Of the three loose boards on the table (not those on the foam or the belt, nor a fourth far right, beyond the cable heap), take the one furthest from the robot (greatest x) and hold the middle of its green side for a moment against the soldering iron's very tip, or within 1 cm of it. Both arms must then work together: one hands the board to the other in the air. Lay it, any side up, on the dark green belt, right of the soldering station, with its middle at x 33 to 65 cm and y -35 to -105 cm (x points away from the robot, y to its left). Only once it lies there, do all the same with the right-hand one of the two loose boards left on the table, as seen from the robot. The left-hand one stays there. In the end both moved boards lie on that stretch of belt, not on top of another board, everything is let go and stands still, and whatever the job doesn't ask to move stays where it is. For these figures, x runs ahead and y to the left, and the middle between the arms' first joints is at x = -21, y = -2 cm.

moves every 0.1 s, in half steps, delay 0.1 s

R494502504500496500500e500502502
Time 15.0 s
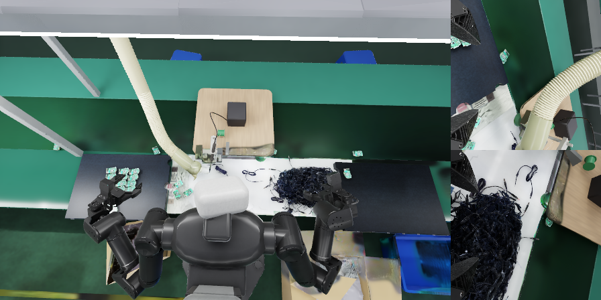C567 R603792323478583551594505533092e583767227 L381787336533558575591503458093e411770224

R479504518502488502500e503504512
R459508536502476502500e504510524
R438510551504464502500e507514536
R415510563508452503500e508516546
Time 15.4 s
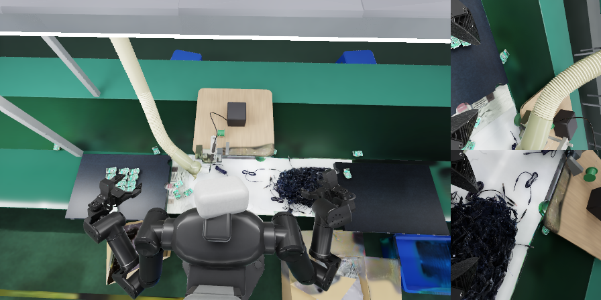C567 R597793328472582549590504544092e584769231 L381787336533558575591503458093e411770224

R399508569510444503500e508516553
R387504571512438501500e509516561
R375500568516432501500e510514567
R366496559518428503500e510510569
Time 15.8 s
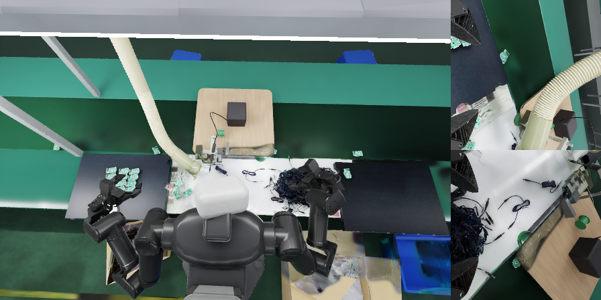C567 R573794343450578537558498581092e586772243 L381787336533558575591503458093e411770224

R368492549520428500500e510506571
R371488537522430500500e510504571
R376486524522432500500e508500570
R389488513522436498500e507496566
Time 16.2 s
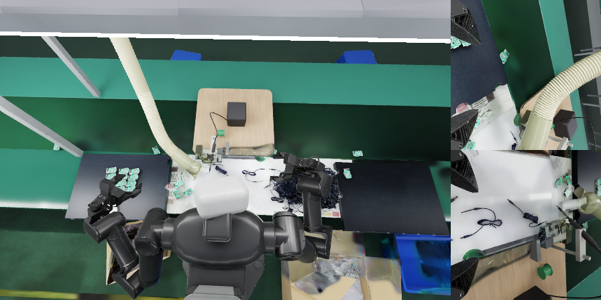C567 R549792349436574522517486598092e587772255 L381787336533558575591503458093e411770224

R402488504522440498500e507492562
R415490497518446501500e506492554
R433494493516454501500e506490548
R449496492514464499500e505490536
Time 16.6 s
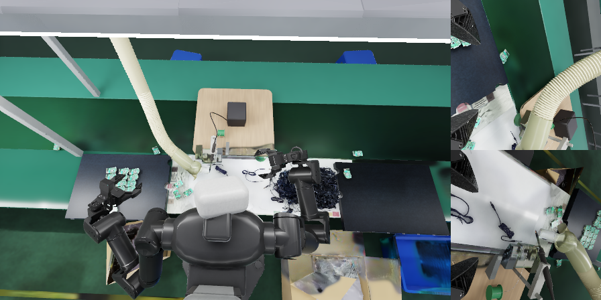C567 R530790350431572505477471593092e589771266 L381787336533558575591503458093e411770224

R465496493510474499500e504492526
R478498496506484500500e503496516
R492500499e500498506
hold
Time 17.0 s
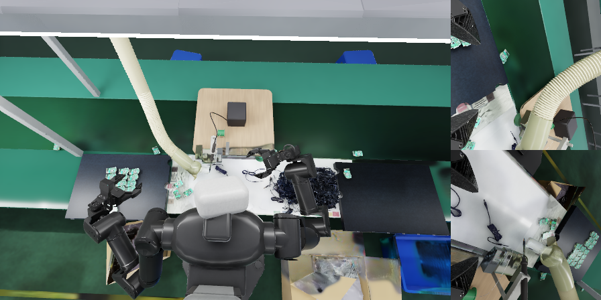C567 R524789348431572498462466586092e589770271 L381787336533558575591503458093e411770224

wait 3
L500500502e500500500
L501500508502498500500e500500500
L503502516e500500502
L508504523504498498500e498500502
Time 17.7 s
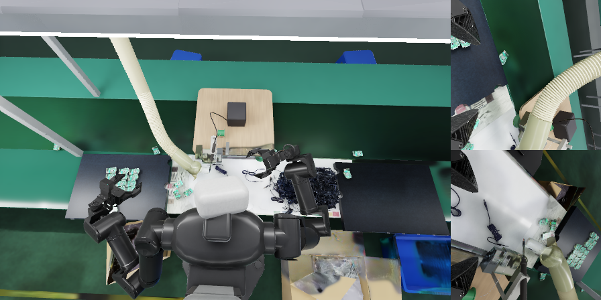C567 R524789348431572498462466586092e589770271 L381787337532557575591503459093e411770224

L509504531508496497500e500500502
L511506537508494497500e500502502
L513508541508492497500e500502502
L518508545508490495500e498502502
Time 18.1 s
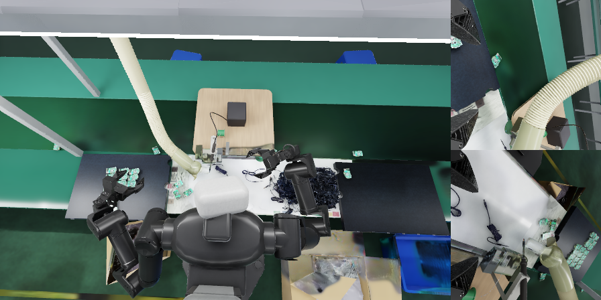C567 R524789348431572498462466586092e589770271 L383788345528552580593504464093e411770225

L520510547508490495500e498502502
L522512546507490493500e498502504
L524516546507488491500e498502504
L524518546505486492500e498502504
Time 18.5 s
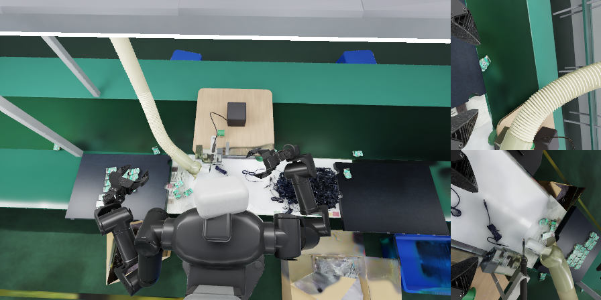C567 R524789348431572498462466586092e589770271 L385789353523547585596503472093e411771226

L528522544505484492500e496500504
L530526542503482490500e498500502
L533532535499482490500e498502504
L535536529497482490500e496502504
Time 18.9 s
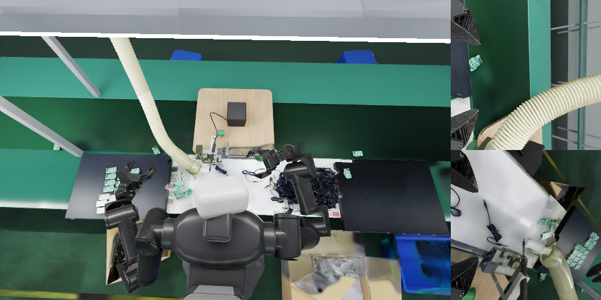C567 R524789348431572498462466586092e589770271 L389794362514543589599498486093e410771226

L536540525497482488500e498502504
L538546517493482489500e498502504
L539552509489480489500e498502504
L542554501487480489500e498502504
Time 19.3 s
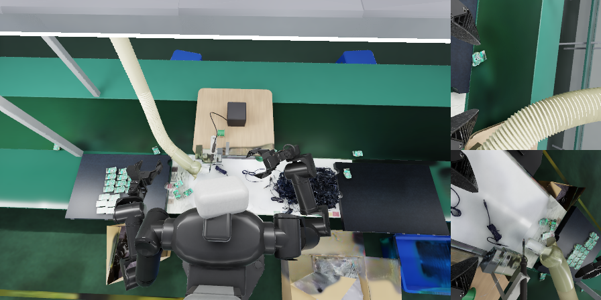C567 R524789348431572498462466586092e589770271 L396803367502546589599489504093e410771227

L546558492485482489500e498502502
L545562484483482491500e498500502
L546564474479482494500e498500502
L548564468477484494500e500500502
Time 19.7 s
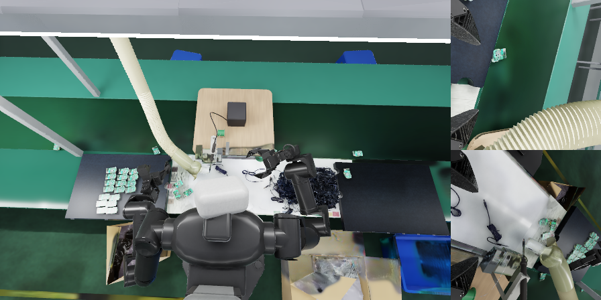C567 R524789348431572498462466586092e589770271 L403814364491556582597485521093e410772228

L549562462477486494500e500500502
L547558456478488496500e500500500
L546554452476490496500e500500500
L544550446476490498500e500500500
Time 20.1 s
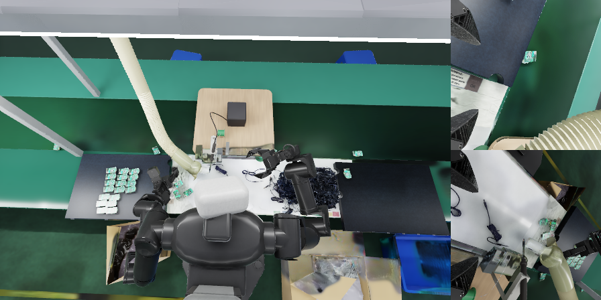C567 R524789348431572498462466586092e589770271 L411826355485569570593486533093e410772228

L540544447478492500500e500500500
L538540447478494500500e500500500
L534536445478494502500e498500500
L530530449480496502500e498500500
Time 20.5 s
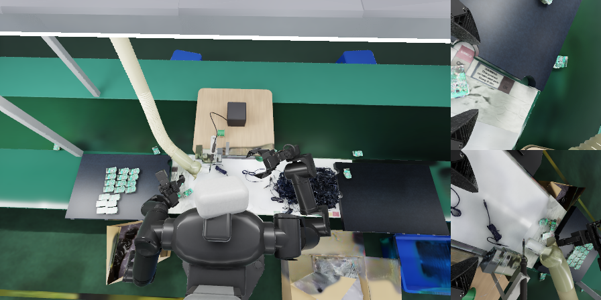C567 R524789348431572498462466586092e589770271 L417833345481578559591492540093e410772228

L528524456484498501500e500500500
L521522460486498503500e500500500
L517518466488498501500e500500500
L512512475490498501500e498500502
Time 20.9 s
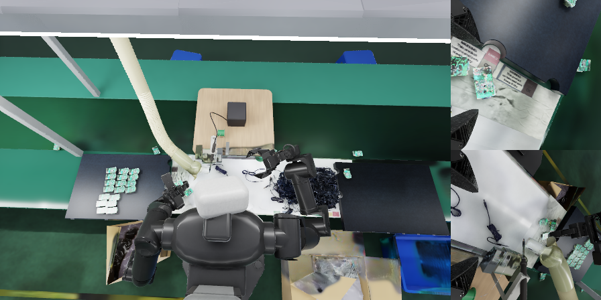C567 R524789348431572498462466586092e589770271 L422838337478584550590498543093e410772228

L507506485494500500500e498500502
L506502496e500500502
hold
hold
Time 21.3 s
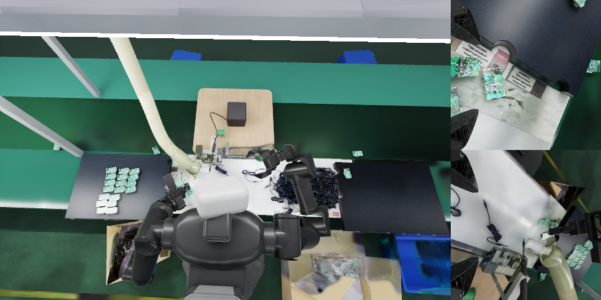C567 R524789348431572498462466586092e589770271 L423839334478586546590500543093e410772228

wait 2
L501504512498492500491
L500508524498484498491
L506510526498486496493e505518534
L504514522498488496488e495514533
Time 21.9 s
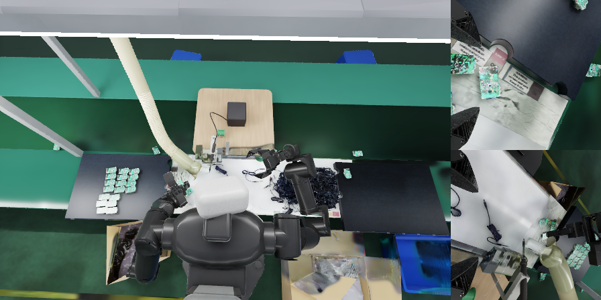C567 R524789348431572498462466586092e589770271 L423840337475587543586499550085e413775232

L502520520496488500491
L501516514498490500493
L505520510500496498492e489502515
L500526502500498500494e477496510
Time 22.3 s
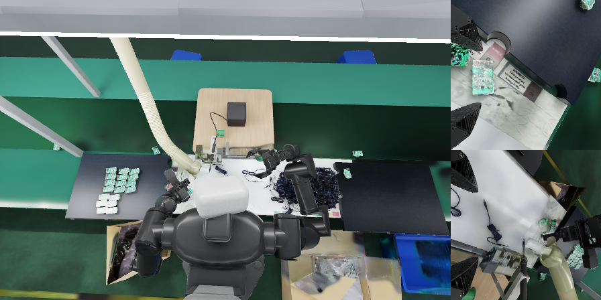C567 R524789348431572498462466586092e589770271 L423844340473587541583499556076e413777236

L500524498498500500492
L504518498500502500495
L500510500500500500473
L500506496498500500474
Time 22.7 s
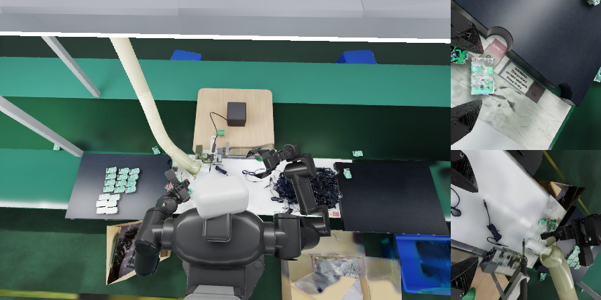C567 R524789348431572498462466586092e589770271 L423847341473587541583500555068e411777237

L500502498500500500480
L498500498500500500489
L498502498500500500489
L498502498500500500489
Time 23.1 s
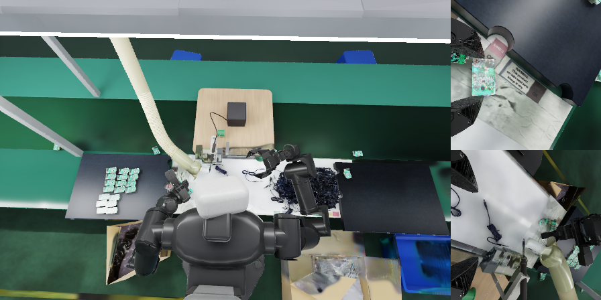C567 R524789348431572498462466586092e589770271 L424847340474587541583500555056e411777237

L498492498
L498484498
L510466495510508501490e470482480
L519452490520516502490e458466457
L529466482518516503490
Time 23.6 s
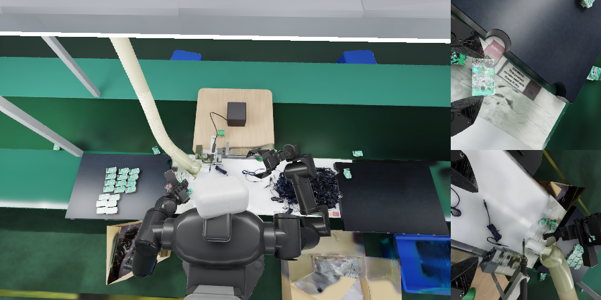C567 R524789348431572498462466586092e589770271 L424842340474585546585497553056e409775235

L529484482512510501490
L527492484508508499490
L525492486508506499490
L521494488506506501490
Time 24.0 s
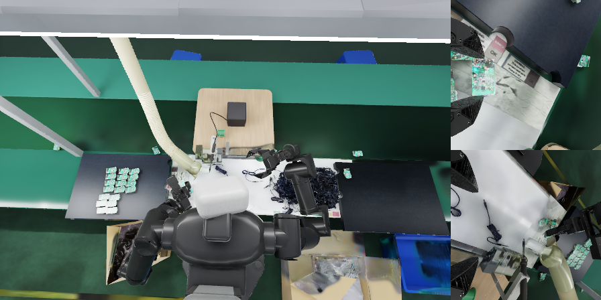C567 R524789348431572498462466586092e589770271 L429838338477579556589494546056e405770228

L521496488506506500490
L513496493504504500490
L513498491502504500490
L514496495504504500490
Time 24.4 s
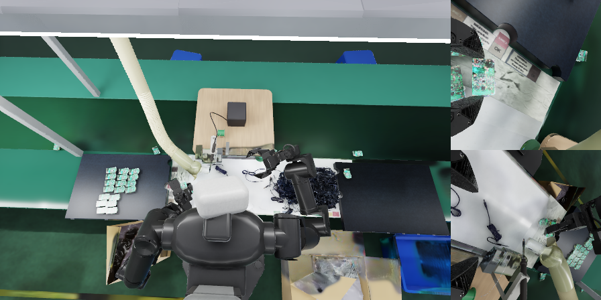C567 R524789348431572498462466586092e589770271 L432837336478578559590493543056e405768225

L513498493506504500490
L513500493
L513502491502504500490
L511500493
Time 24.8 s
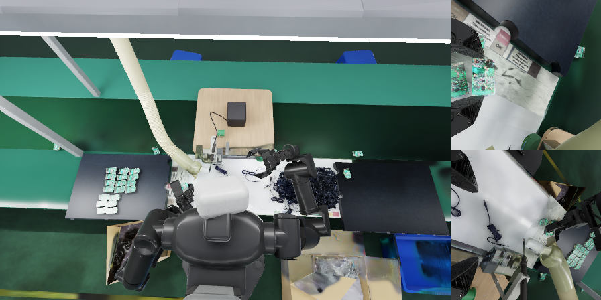C567 R524789348431572498462466586092e589770271 L434837335479576562591492541056e405767224

L509500493502502500490
L510498495504502500490
L510500495
L509502493502502500490
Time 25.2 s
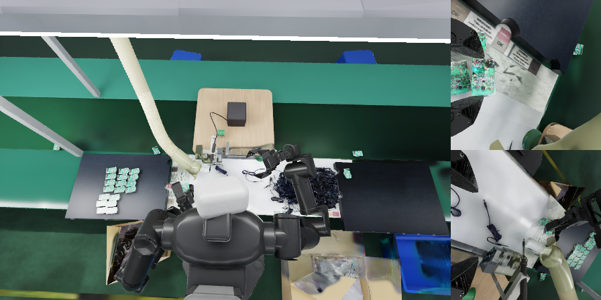C567 R524789348431572498462466586092e589770271 L435836334480574564591491539056e405766223

L510500495504504500490
L509502493
L507502493
L510500495502502500490
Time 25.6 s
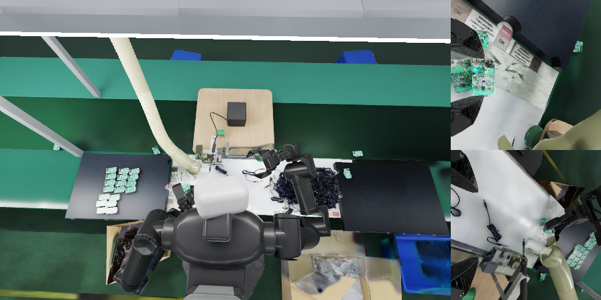C567 R524789348431572498462466586092e589770271 L437836334481573565592490538056e404765222

L510498495504502500490
L509502493
L506502496
L504500498
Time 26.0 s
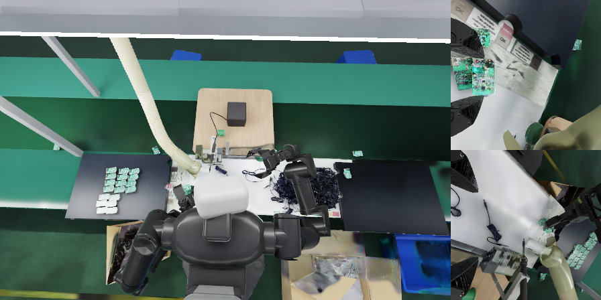C567 R524789348431572498462466586092e589770271 L438836333481572567592490537056e405765221

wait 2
L512502505e500506506
L542504519502500498490e508524527
L577504538503500494490e517544557
L608502549505502494490e523558582
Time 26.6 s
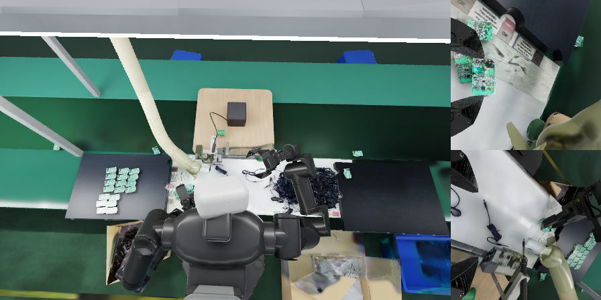C567 R524789348431572498462466586092e589770271 L443837335481572567592489537056e406768225

L625496552506504496490e528560602
L627490550504506500490e529554610
L612484543506508503490e527542606
L585482535506508505490e521528589
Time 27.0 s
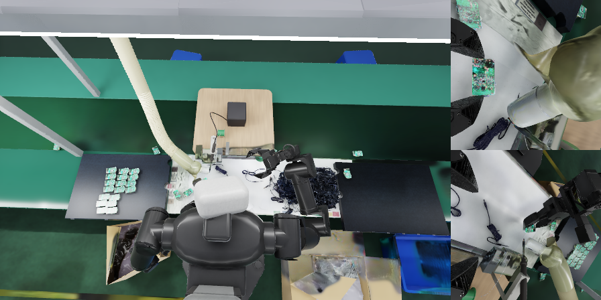C567 R524789348431572498462466586092e589770271 L467836345483570570593488535056e411778244

L554490520504508504490e513514557
L525494512e504506526
L506500503
hold
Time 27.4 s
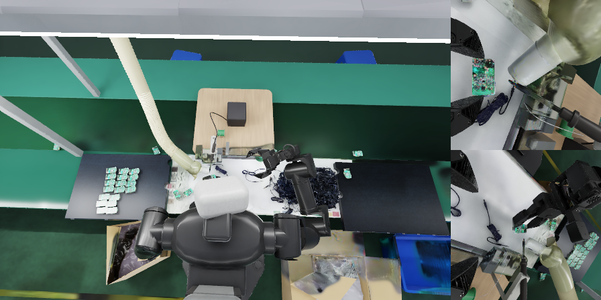C567 R524789348431572498462466586092e589770271 L474834347484568571594488532056e413781253

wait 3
L499488514493494489490
L498476526488488475490
L493462541489484469490
L493468535487484469490
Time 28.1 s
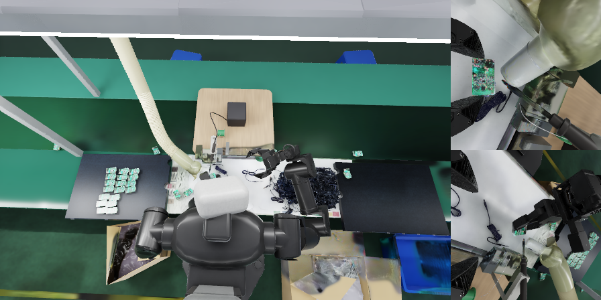C567 R524789348431572498462466586092e589770271 L474833349489574566591480537056e413781254

L494476527488486475490e516504499
L496482520490488479490e516504497
L497492508495492486490
L496496504
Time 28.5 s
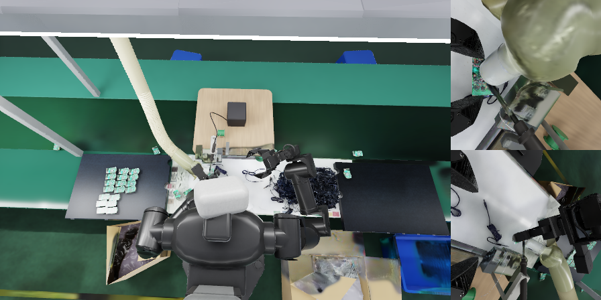C567 R524789348431572498462466586092e589770271 L473829354497581559583469547056e415782255

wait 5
L500498498
L500496498
L500496498
L498496496
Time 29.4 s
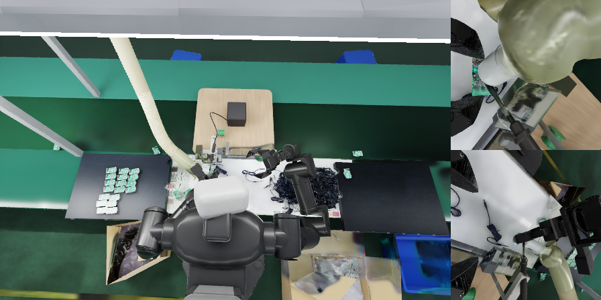C567 R524789348431572498462466586092e589770271 L473828354498581559582468548056e415782255

L498496496
L498496496
L498496496
L500496494
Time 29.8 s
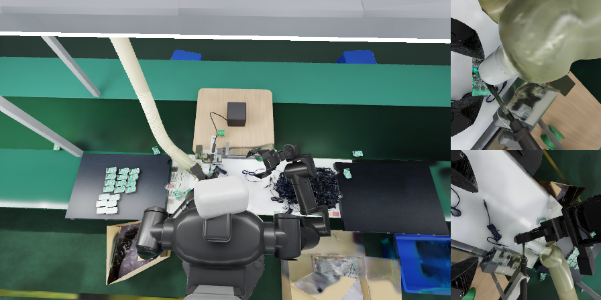C567 R524789348431572498462466586092e589770271 L473827353498581559582467548056e415782254

L500498494
L500498494
L500498494
L500494494
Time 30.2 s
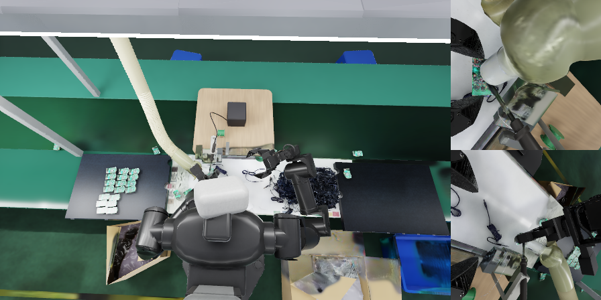C567 R524789348431572498462466586092e589770271 L473826353497581559581468548056e415782254

L500500500
L500500500
hold
hold
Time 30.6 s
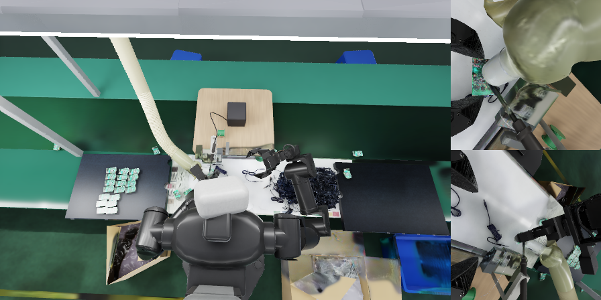C567 R524789348431572498462466586092e589770271 L473826352497581559582468548056e414782254

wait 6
L505506492500506502490
L511512483502514506490
L516510477505524510490
L520506474505528512490
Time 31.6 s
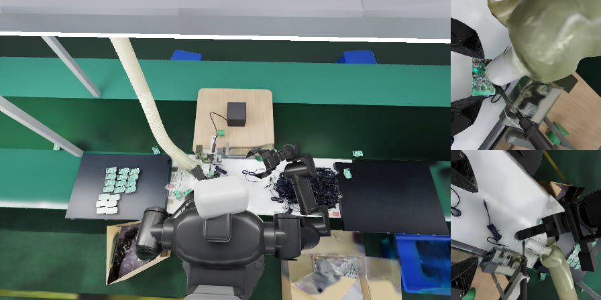C567 R524789348431572498462466586092e589770271 L475827351499580561585469542056e412781253

L514502479503524510490
L520492478505528512490
L526482480507534515490e482494505
L533476487507536515490e487496517
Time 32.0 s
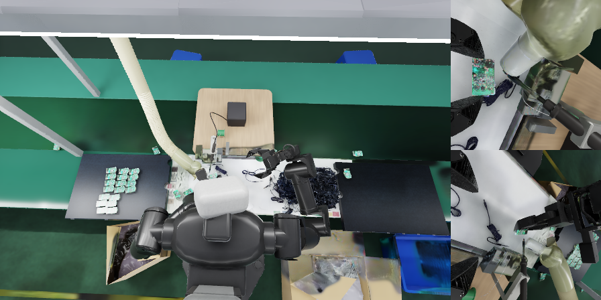C567 R524789348431572498462466586092e589770271 L478827346505578563594476523056e407779255

L532476497507534513490
L529474506509536515490
L531474506509538515490
L531472507509536513490
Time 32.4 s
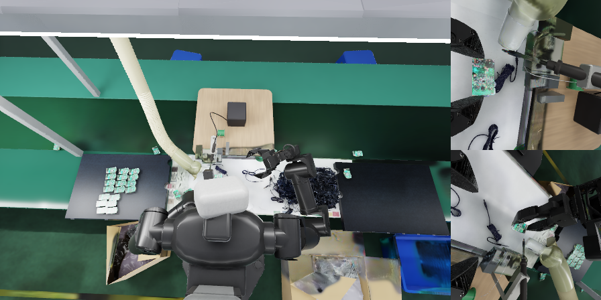C567 R524789348431572498462466586092e589770271 L484822345513575565599486497056e404779261

L531472507509536513490
L531474507509536515490
L529474508509536515490e504498548
L531474507509536515490e508496548
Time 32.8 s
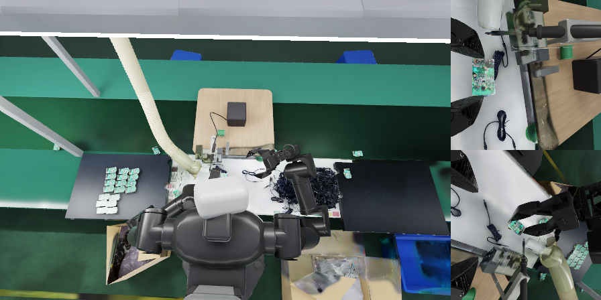C567 R524789348431572498462466586092e589770271 L490817345522573565596497471056e402777271

L531472507509536515490
L533470509509536513490
L533470507509536513490
L531472507509536515490
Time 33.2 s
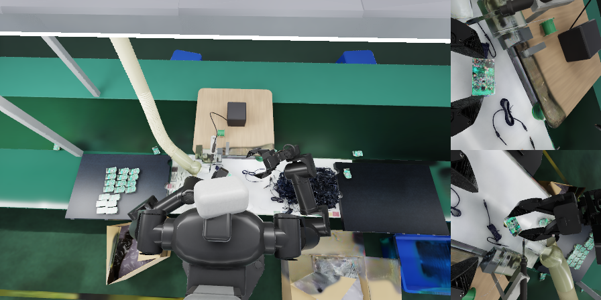C567 R524789348431572498462466586092e589770271 L496813346530572562585509448056e403776281

L533472507509536515490
L533472509509536515490
L533472507509536513490
L531472507509536513490
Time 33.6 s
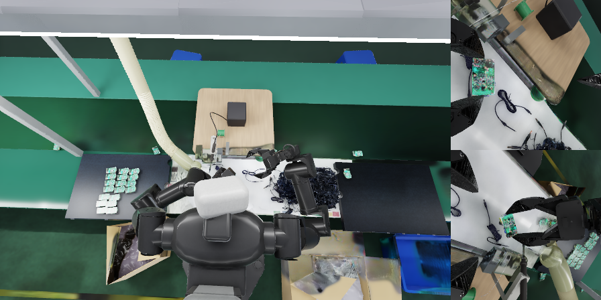C567 R524789348431572498462466586092e589770271 L502808346538573557567521429056e406772294

L531474507509536515490e507450586
L531472507509536515490e508438592
L525474512511536517490
L515486509507522511490
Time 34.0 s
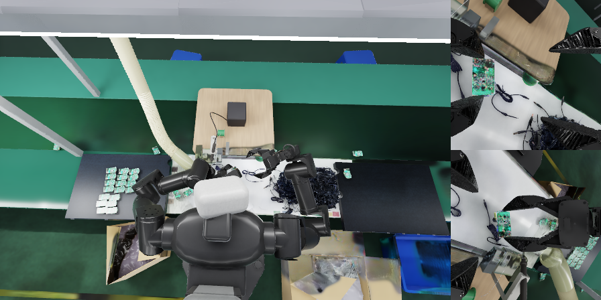C567 R524789348431572498462466586092e589770271 L509803347545574550544531416056e408764308

L506492505504506504490e504482520
Le497492508
hold
hold
